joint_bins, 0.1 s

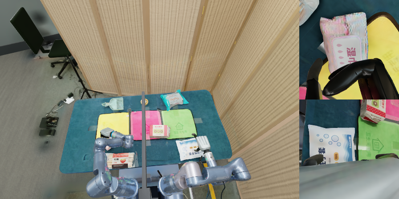R joints 3 -69 0 -95 -91 84 -9, 284 -367 127, 32 46 -83, 93 2 37, 104, tips -13 66 140, -17 158 142, -28 81 97, -43 83 85, -57 80 72. L joints -65 -105 -33 -69 -23 100 74, 405 315 59, 2 1 -100, 67 74 2, 103, tips 14 63 142, 19 156 142, 37 80 103, 46 81 82, 59 86 68. Camera -122 -18 1328, 57 -2 -82, -7 -100 -2

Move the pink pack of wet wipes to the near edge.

128 128 128 128 128 128 128 255 128 128 128 128 128 128 128 128 128 128 128 128 128 128 128 127 127 128 131 128 128 128 255 128 128 128 128 128 128 128 128 128 128 128 128 128 128 128
